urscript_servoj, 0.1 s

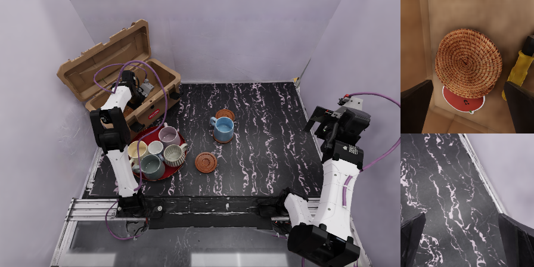R joints -27 50 53 -31 -1 0, 255 -435 251, 79 -39 -47, -45 -89 0, 91. L joints 7 128 107 -43 -3 43, 509 398 70, 43 10 -90, -51 -80 -33, 87. Camera -125 23 852, 51 2 -86, 0 -100 -3
servoj([-0.4684, 0.8678, 0.9220, -0.5488, -0.0101, -0.0005]) # right
rq_move(2) # right
servoj([0.1205, 2.2292, 1.8626, -0.7450, -0.0495, 0.7553]) # left
rq_move(14) # left

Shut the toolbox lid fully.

servoj([-0.4655, 0.8665, 0.9315, -0.5574, -0.0016, 0.0047]) # right
rq_move(1) # right
servoj([0.1225, 2.2051, 1.9932, -0.8710, -0.0573, 0.7471]) # left
rq_move(50) # left
